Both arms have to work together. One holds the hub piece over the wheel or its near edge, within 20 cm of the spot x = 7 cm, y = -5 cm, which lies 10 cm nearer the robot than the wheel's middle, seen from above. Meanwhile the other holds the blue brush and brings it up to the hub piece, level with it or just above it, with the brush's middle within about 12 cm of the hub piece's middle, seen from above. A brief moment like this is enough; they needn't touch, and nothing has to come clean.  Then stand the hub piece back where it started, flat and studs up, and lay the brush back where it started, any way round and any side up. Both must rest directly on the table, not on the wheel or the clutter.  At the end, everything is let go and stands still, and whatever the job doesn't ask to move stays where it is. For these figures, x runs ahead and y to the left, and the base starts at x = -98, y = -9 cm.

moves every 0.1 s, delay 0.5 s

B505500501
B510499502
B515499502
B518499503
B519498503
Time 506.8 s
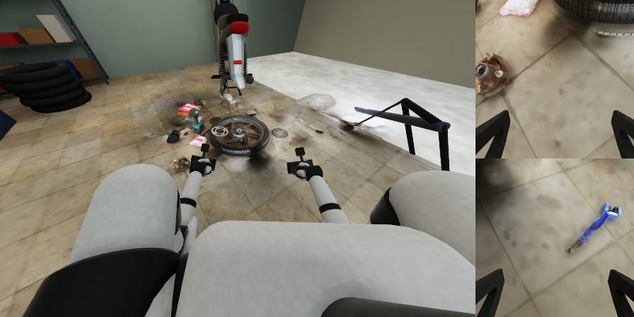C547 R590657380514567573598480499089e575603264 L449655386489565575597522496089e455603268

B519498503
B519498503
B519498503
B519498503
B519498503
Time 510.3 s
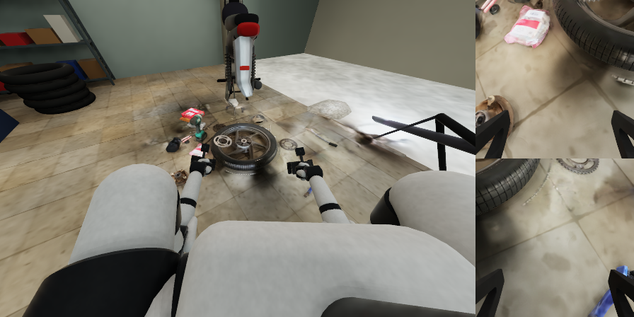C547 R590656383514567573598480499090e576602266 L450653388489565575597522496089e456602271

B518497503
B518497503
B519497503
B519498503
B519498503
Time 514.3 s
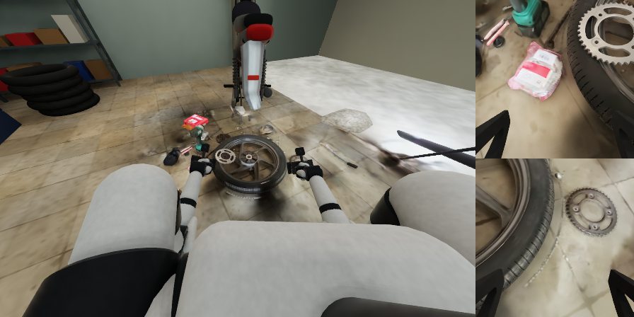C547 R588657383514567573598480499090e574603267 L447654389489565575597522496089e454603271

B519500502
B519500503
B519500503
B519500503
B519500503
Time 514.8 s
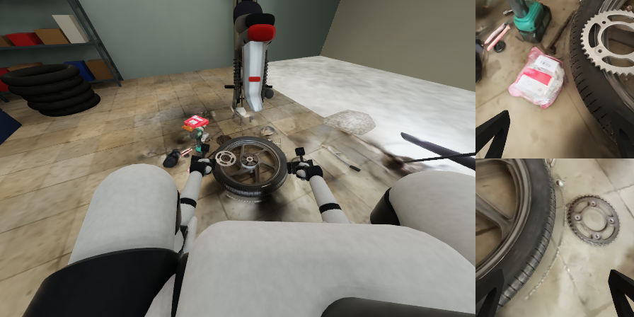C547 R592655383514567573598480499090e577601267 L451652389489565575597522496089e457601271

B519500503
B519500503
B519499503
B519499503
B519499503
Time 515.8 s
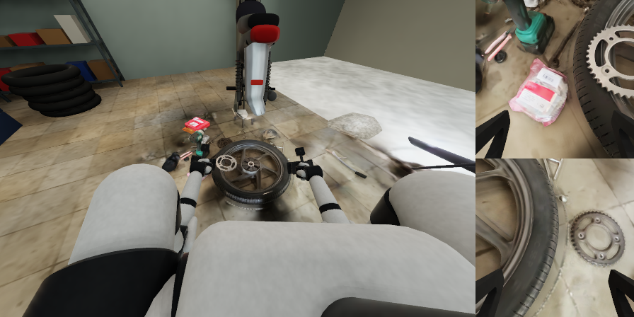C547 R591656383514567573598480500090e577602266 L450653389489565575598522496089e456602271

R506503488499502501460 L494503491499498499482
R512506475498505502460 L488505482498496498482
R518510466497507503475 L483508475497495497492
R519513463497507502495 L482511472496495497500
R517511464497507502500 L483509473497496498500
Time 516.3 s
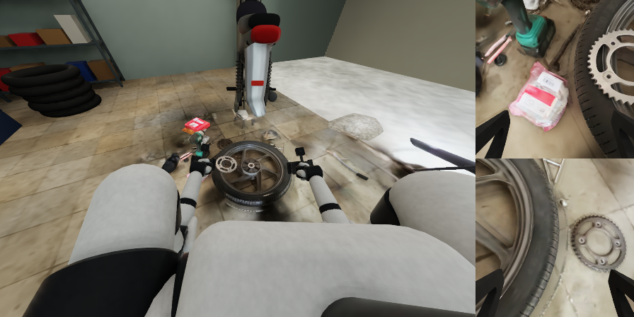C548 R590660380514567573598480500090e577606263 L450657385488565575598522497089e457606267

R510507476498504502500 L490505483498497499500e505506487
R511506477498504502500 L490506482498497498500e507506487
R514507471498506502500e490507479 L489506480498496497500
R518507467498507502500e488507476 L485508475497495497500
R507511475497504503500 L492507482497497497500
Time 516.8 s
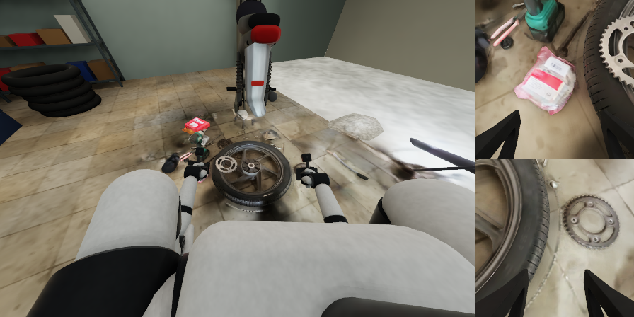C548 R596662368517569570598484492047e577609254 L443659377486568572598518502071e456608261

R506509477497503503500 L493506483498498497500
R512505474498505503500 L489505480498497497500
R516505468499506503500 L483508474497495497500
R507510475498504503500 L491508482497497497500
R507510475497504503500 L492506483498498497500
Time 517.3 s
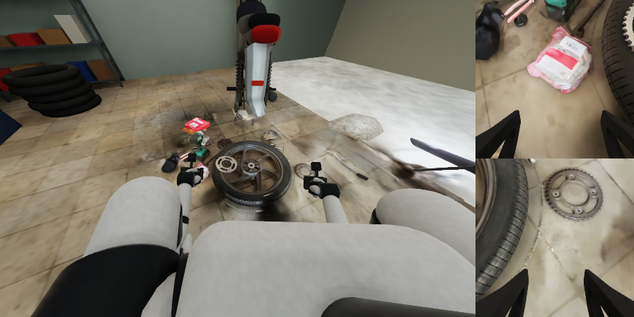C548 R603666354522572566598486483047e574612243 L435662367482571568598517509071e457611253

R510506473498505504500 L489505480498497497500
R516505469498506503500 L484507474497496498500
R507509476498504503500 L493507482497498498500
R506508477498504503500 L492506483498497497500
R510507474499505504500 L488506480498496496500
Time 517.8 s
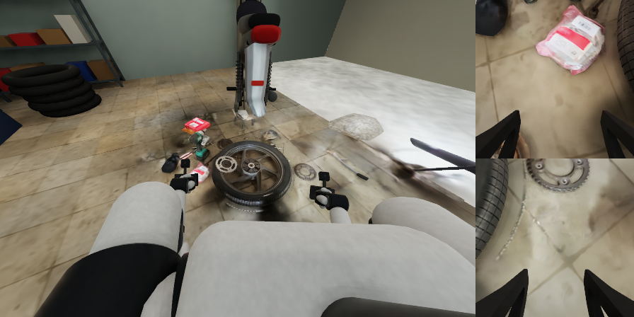C548 R609669341524575561596488476047e572613235 L430664358481574564598513515071e457612247

R515507469498506503500 L484507475498495497500
R507508477498504503500 L495508483498498497500
R506508478499504503500 L494508484498498497500
R510509474499505503500 L490508481498497497500
R515510468498506503500 L484509475497495497500
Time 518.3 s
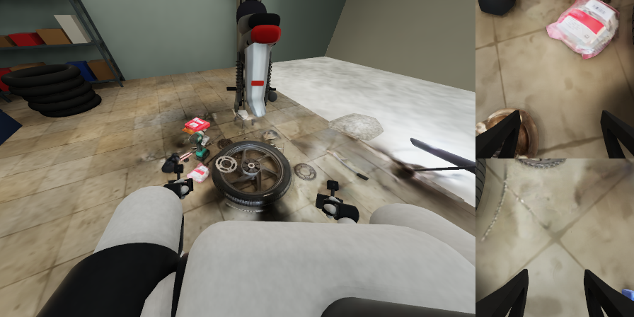C548 R615671329527578557594492467047e569613228 L423666349479577561597510521071e457612242

R507509478498504503500 L493508482498497497500
R507510480499504503500e491500495 L493508485498497497500
R510513475499505504500 L490509482498497497500
R515515467498507503500 L485512476497495497500
R509512476498504502500 L493513481497497497500
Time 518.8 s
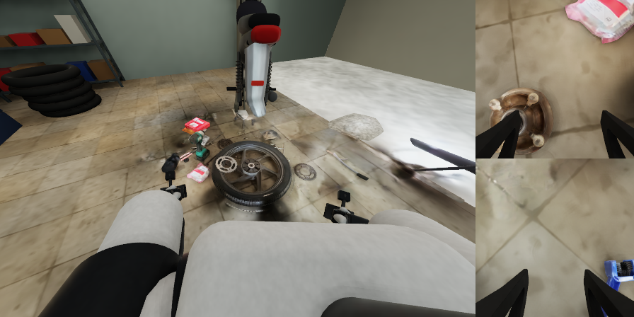C548 R622675315529581552591494459047e567613222 L416670339478580556596507527071e458612238

R507512479498504503500 L494513482498497497500
R509513478499505503500 L492512482498497496500
R511512477499505502500 L489513479497496497500
R506511481499504503500 L493511484498497497500
R504508487499503502500 L496508490499498498500
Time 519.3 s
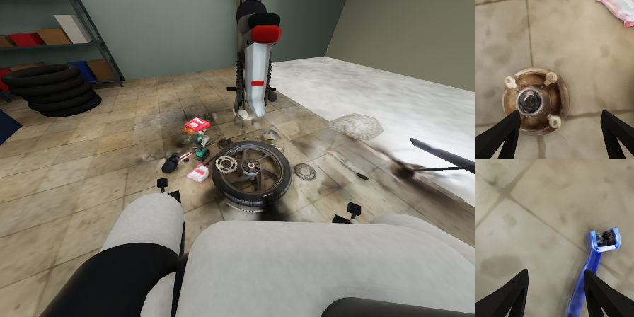C548 R627681302530583547587496451047e564612218 L409674330477582552594505533071e458612234

R504506490500502502500 L496507491499498498500
R504506491500502502500e494502503 L497506492
R504506490e493502503 L496506492499498498500
R502505492500502501500 L498506493
R503503495 L498505494
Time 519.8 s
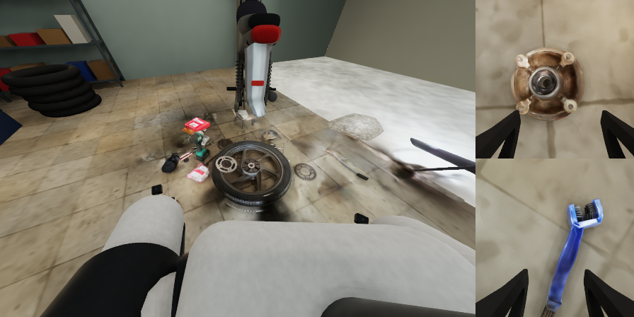C548 R631685293530585543584498446047e563612217 L405678323478585549593503537071e458612233

R504503494500502501500 L498504495
R503504493 L498505493499499498500
R503503494 L497504493
R501502496 L498503496
R501501499 L500502498
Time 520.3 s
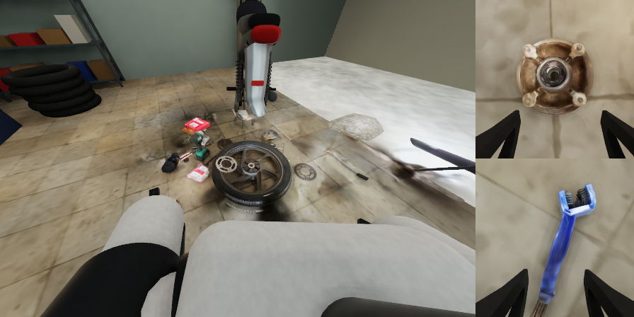C548 R633688288529586541582499443047e561612217 L403680320478586546592502539071e458612232

Re497501504 L501502498
L500501499
L500501499
L500501498
hold
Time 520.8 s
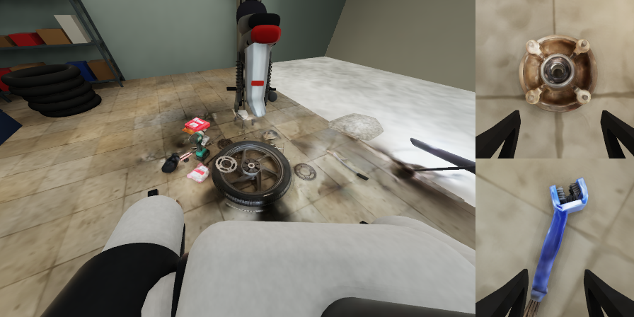C548 R634689286530587540581499441047e561612217 L402681318478586546592502540071e457612232

hold
hold
hold
hold
R504509505499505500500 L496507508
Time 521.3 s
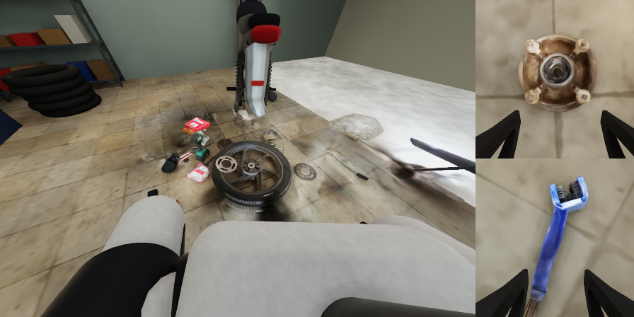C548 R634690285529587540581500441047e560612218 L402681318479586546592501540071e457612232

R508518513499510500500 L492513516
R510523520500514499500 L490516526
R510523522501513499500 L489512531
R506514514500508500500 L491506521
R506512508500507499500 L494508515
R508514506500508499500 L495512513
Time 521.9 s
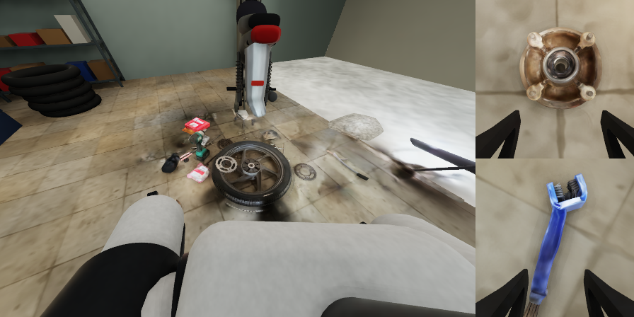C548 R635693286530587538578500438047e560613221 L401685317480588544591500541071e457612233

R503518504499508500500 L497512511
R504511507500507499500 L496507512
R503504505500504499500 L497503510
R502504502 L498502508
R503507500 L498504507
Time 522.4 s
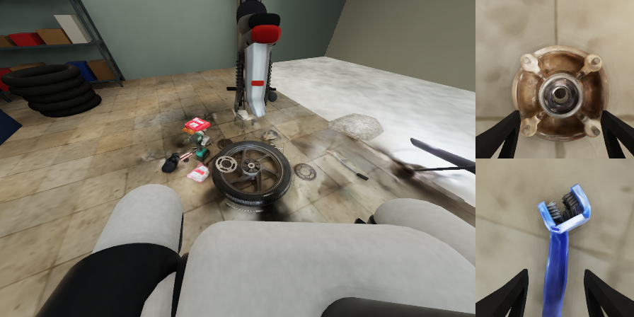C548 R639702293537587533566501425047e561614237 L398693325480587545591500542071e453610245

R502508499 L499505506
R504505502 L499504506
R504503503 L499502507
R503504502 L500502507
R503505501 L500503507
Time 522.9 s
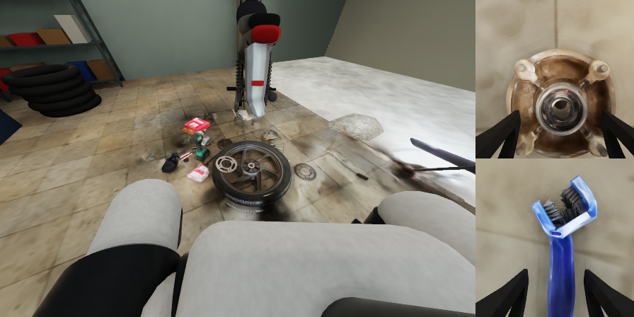C548 R639708295539587530561501421047e563614244 L397697328480587545591499542071e452609250

R502502501500500500460 L500501506501500501460
R501499502500500500460 L501499505501500501460
R501499502500500500468 L500497505501501502460
R501499502500500500478 L502497506501501502460
R501499502500500500478 L502497505501501501460
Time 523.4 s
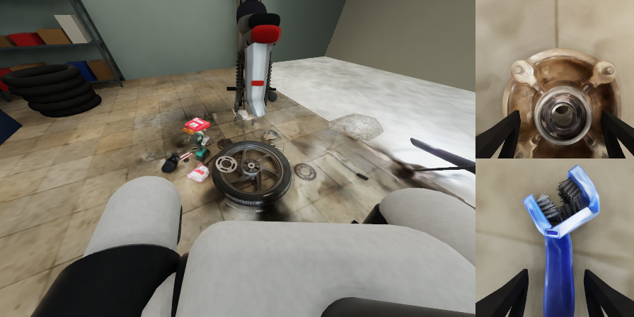C548 R640711295539587530560500420047e565613247 L396700328480587545591500542071e451609253

R500499501500500500478 L501496506501501501460
L501496507
L501496507
L501496506
L501496506
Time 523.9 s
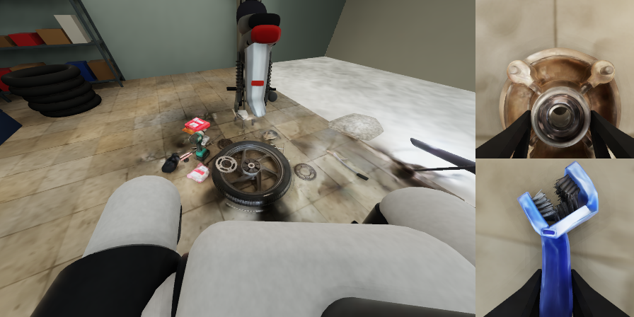C548 R641712295540587530560500420024e566613248 L396701329480587545591499541051e451608253

L501497505
L500497505
L500497504
L500498504
L499498504
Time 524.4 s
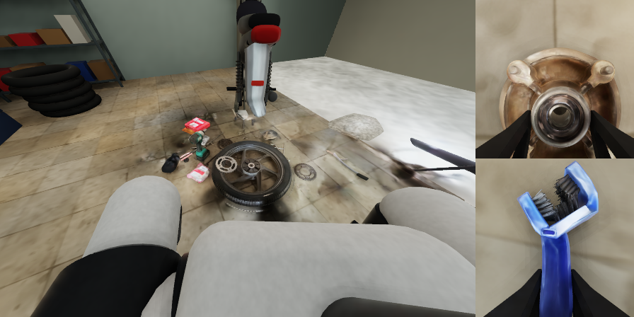C548 R640712295539587530560500420024e567613248 L397701328480587545591499541051e451609253

L499498503
L499498503
R500486500 L499487502
R500473500 L499475502
R500459500502496504490 L498462502501505501490
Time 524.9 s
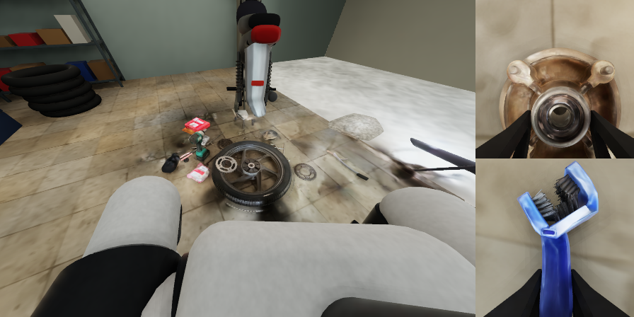C548 R641712295539587530560500420024e566613247 L397701329480587545591499541051e452609252

R497454496503493509490 L497456498500509501490
R498449495505492509490 L503455497499512501490
R498448497505492508490 L511457499499512501490
R487451505505491509490 L523464504500512500490
R481453510505491510490 L530470506500512500490
R476466514504492509490 L532482505500511500490
R476478514504494506490 L531491505500510499490
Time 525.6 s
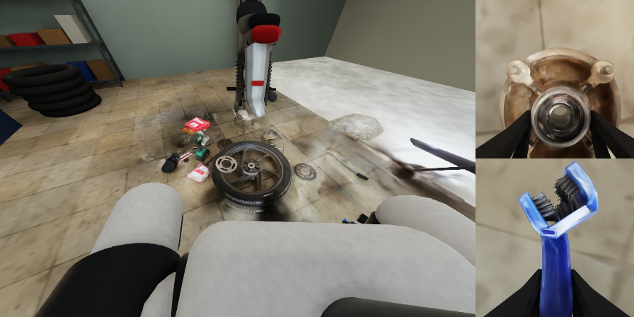C548 R640693297530589535566508425024e563614239 L399685331484587547595500532051e450609244

R473484514504494507490 L529495504499509499490
R469490516503494508490 L527496505499508500490
R467495519504494507490 L527496507500508501490
R467496520504494507490 L528497507500508501490
R467497519504494508490 L526497507500509501490
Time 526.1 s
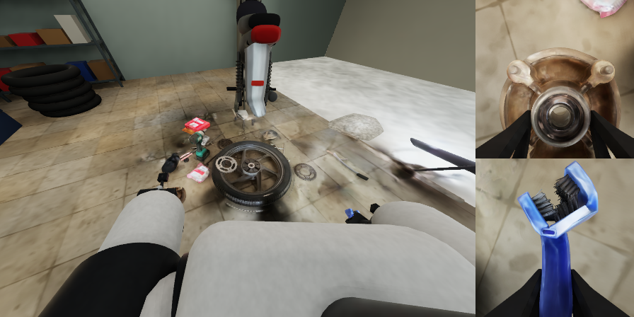C548 R632670301512588545573523436024e566613231 L413669335493586550599501511051e446608236

R467499519504495508490 L524498507500508501490
R467498521505495508490 L524497509500508502490
R480498514503497505490e501500501 L513495508501505502490
R481499513503496504490e503500500 L513495508501505502490
R476502514502495505490 L518496508501506502490
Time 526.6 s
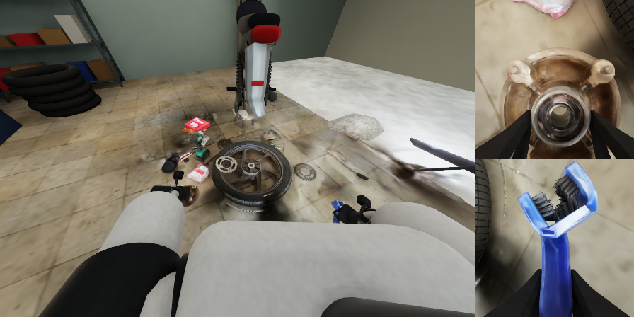C548 R617666310496587550577534446024e564614231 L430669338504587549600498496051e445607236

R469502518503495507490 L528497510501508500490
R482500512502497504490 L515496507501505500490
R481500513503497505490 L511495508501505502490
R474500516503496507490 L518495511501507503490
R466500520504494508490 L529496512501509500490
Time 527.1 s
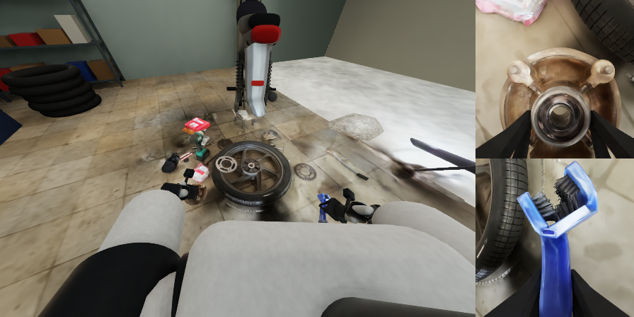C548 R603665318483583554577545455024e563614233 L442669340509587548599499484051e444607237

R480498514503497505490e505500502 L515498507501504500490
R481499513503497505490e506500502 L510499507501504502490
R478502515502495504490 L518500508501506502490
R469501519503494507490 L529499510501508500490
R483499514503497504490 L515498508501504500490
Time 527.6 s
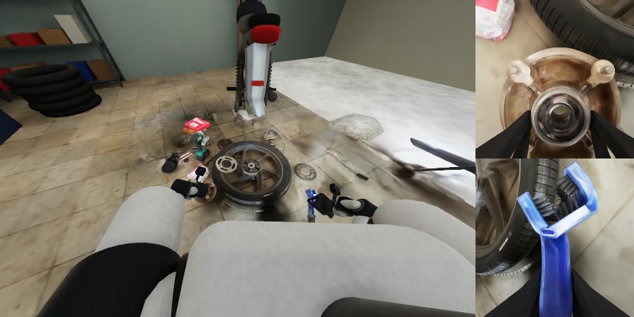C548 R591666325472579555576553463024e563615235 L455668343515587547596499471050e443606241

R483499513503498504490 L511498509501504501490
R474501517503496506490 L519499511501506501490
R466500521504494508490e505499511 L530498511501508500490
R483498514503497504490e507499506 L518497509501505500490
R485499512502497504490 L515497510501505500490
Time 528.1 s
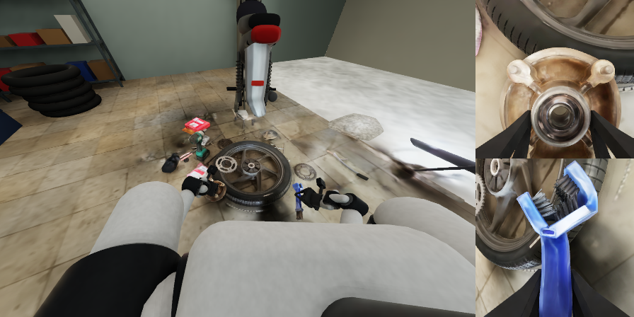C548 R578665333460573555573562472024e564615238 L467669346521587545592498460050e443606246

R479501516503496505490 L519499511501506501490
R468499521504495507490 L530498511501508500490
R482497514503497504490 L520497509501505499490
R483498514502498503490 L517497511501503499490
R474500517502498503490 L520499512501502501490
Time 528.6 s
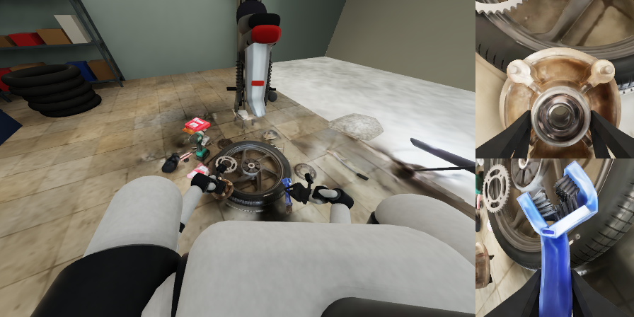C548 R566665340449566555569569480024e565614242 L477668349524587542587499451050e444605251

R466499522502498504490 L531498512501503500490
R481497515502499503490 L522496508
R485499514e496499510 L516497509
R480501515 L515499509
R476501515 L523498508
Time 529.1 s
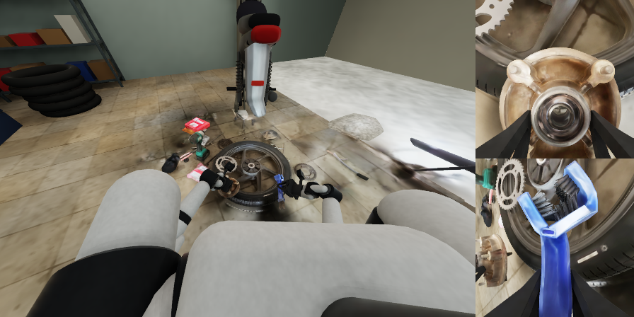C548 R555665347442561554566574487024e566614247 L487669352528588540582500443050e446604258

R480497515 L524497507
R490499510 L512499507
R492501508 L506499506
R492502507 L507499505
R490500507 L509499504
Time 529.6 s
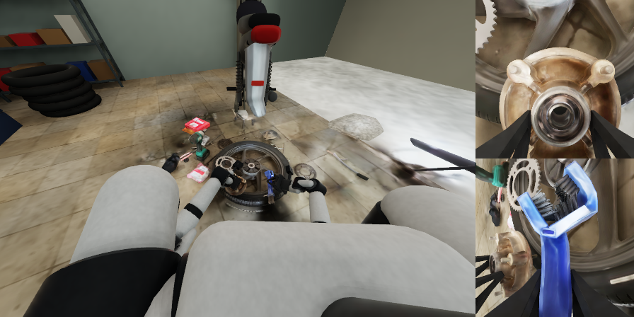C548 R543665355439558553564576490024e562613253 L499669355529587539581500441050e452605263

R492500507 L509499504
R494501506 L507499504
R494501506 L506498504
R493500506 L507498503
R494500506 L506499503
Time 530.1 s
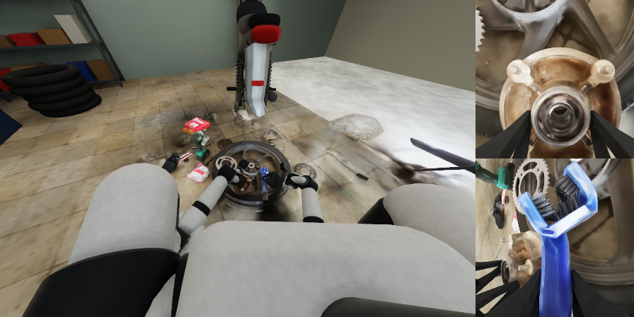C548 R537665358438558553563577490024e559613256 L505669357529587539581500441050e457605266

R497500504 L503499503
R500501502 L501499502
L500499502
L501499502
L501499502
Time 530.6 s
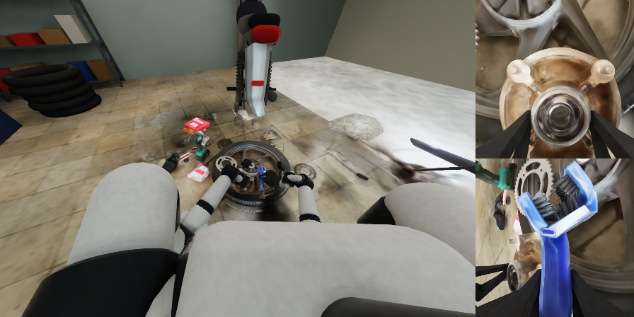C548 R533665361438558554563577490024e557612258 L509669357530587539581499441050e459606267

hold
hold
hold
R511500494 L489500497
R523500487 L477500494
R532499482 L469501491
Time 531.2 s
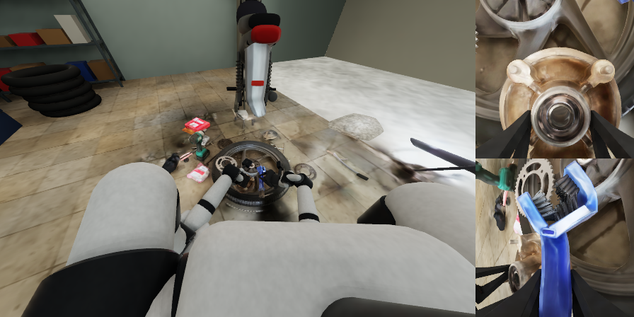C548 R533665361439558554563577490024e557612258 L509668358529587539581499441050e460606267

R534503477 L467503489
R530502477 L471503487
R531500479499501499490 L474500488500500497490
R531499479499502498490 L471500489500498498490
R530499479499502498490 L470501489500497499490
R530501478497503497490 L472502488499495499490
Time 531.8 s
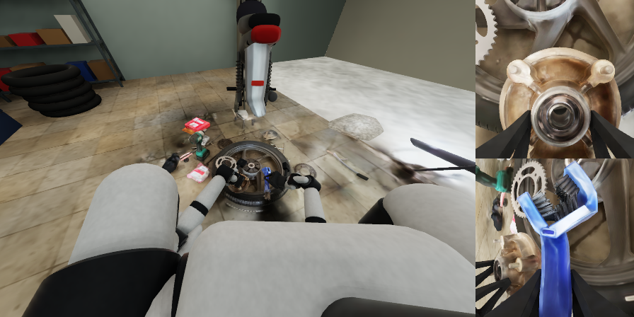C548 R542664357440558554564576490024e560613255 L499668357526587541581503442050e454605265

R531501478497504495490 L473501488499493498490
R530500479497505494490 L472501488500492498490
R531501478496506494490 L471502487499492499490
R531501479496506494490 L470502487499492500490
R530500480497506494490e506499484 L471501488500492500490
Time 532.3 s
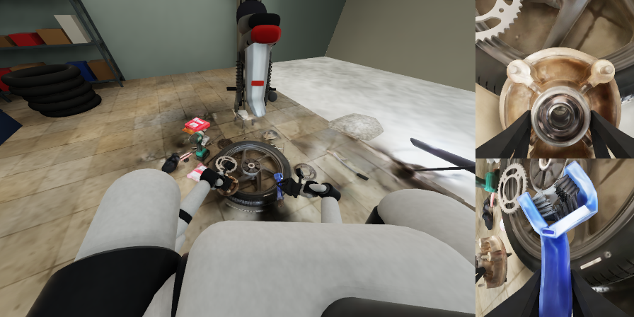C548 R556665348443561555566574487024e566614247 L485668353525587542583502445050e446604258

R530500479497505494490e508499483 L471500489500492499490
R532501478496505494490 L471501488499492499490
R533501479496506493490 L471501487499493499490
R530500480497506494490 L472501488500493499490
R530500479497505494490 L472501488500492500490
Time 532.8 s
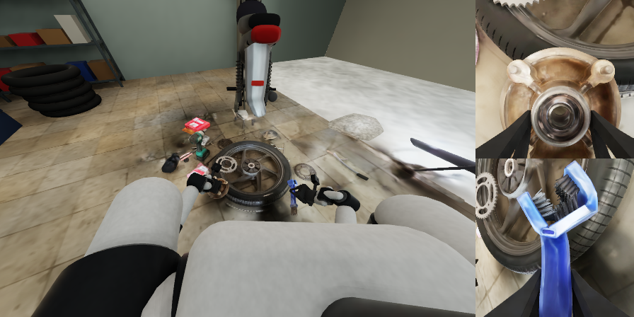C548 R574665337457570557572565475024e566614239 L469668349520587545591501458050e444605249

R530500478496505494490e507497486 L473500489500492499490
R530500479496505493490 L473499490500492499490
R532500479497505493490 L472499490500492499490
R532500480497506493490 L474500490500493499490
R533500479497506493490 L474500490500493499490
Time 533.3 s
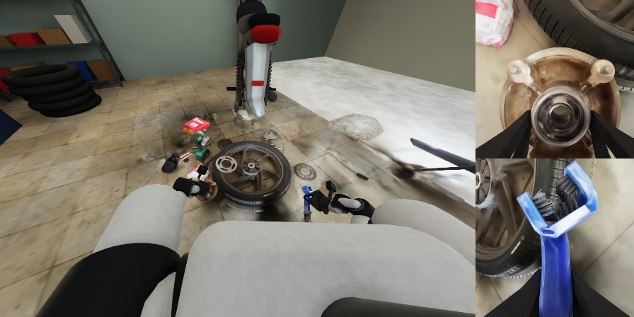C548 R591665328471577557575555463024e568614233 L453668345513587548596501473050e443606242

R532499480497506493490 L472501490500492498490
R532499480496505493490 L471502489499492498490
R532500480496505493490 L471503488499492499490
R534500479496506493490 L473502488500492499490
R534502477496506493490 L472502489500492498490
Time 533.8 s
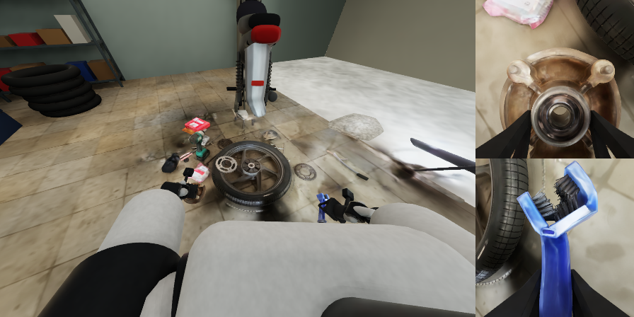C548 R606666317486583554576544452024e570613228 L437668341504587549599502487050e444607237

R532507478496506493490 L471504489500492498490
R532512479496506493490 L470504490500492499490
R531514479496506493490 L471503492501492499490
R526520482496506493490 L472507494501492499490
R521527486496506493490 L473510496501492499490
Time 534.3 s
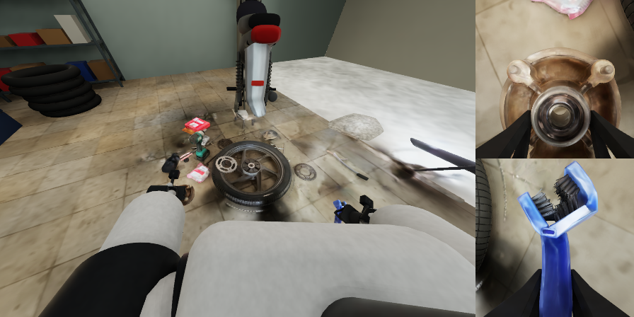C548 R622665308500586550575533442024e571612225 L422667337497587550600502503050e445607236

R517531487496506493490 L474511496501492500490
R509532492496505494490e490505511 L478516497502492500490
R506533496496506493490e487506516 L482521498502492500490
R499535503498506495490 L484524498501492500490
R499535501498506495490 L486525499500492501490
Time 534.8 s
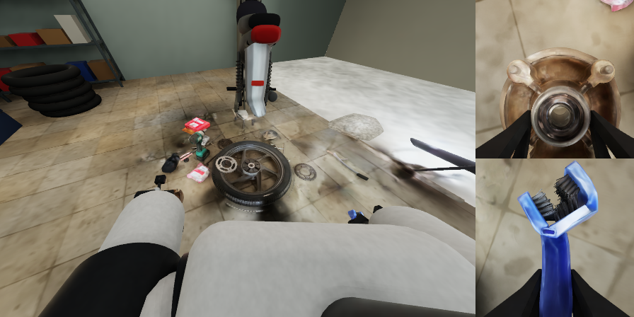C548 R637673299517588544571520432024e573611224 L407672331490587547598501518050e446608237

R502534498497506494490 L491526501501492502490
R500535500496506494490e490503528 L494526503501492501490
R499532502498503496490e493502528 L497525503501495500490
R497529506 L496522503
R501520503 L494513503
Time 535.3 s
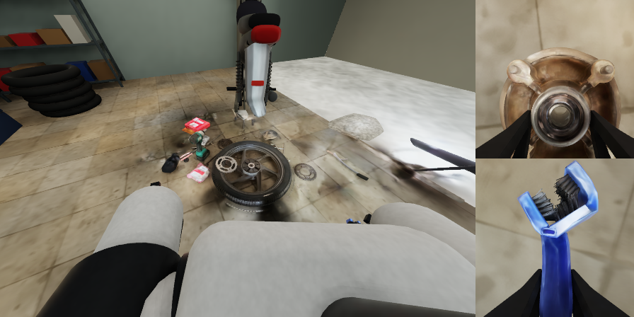C548 R641691295532588535565507424024e569613230 L399684329485587546595499533050e450609242

R503512501 L494507502
R503506504 L494503503
R502503504 L495501502
R501502502 L495500502
R502501501e497500507 L495499502
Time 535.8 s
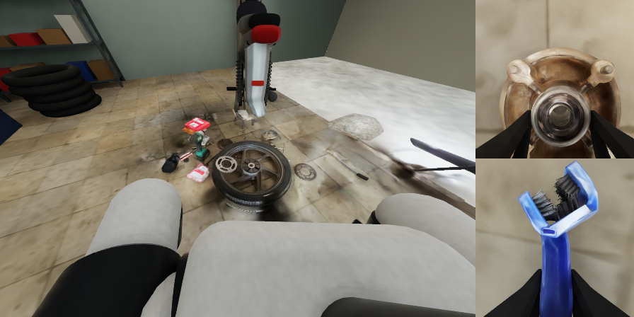C548 R640708294540587529559500420024e567614241 L399698329481587545591498541050e453610251

R501500501500499500521e497500506 L496499501500501501517
R500500502501501501521 L496499500500501501517
R499500500501500501518 L496498499501501501515
R499501499 L497502493
L498504491
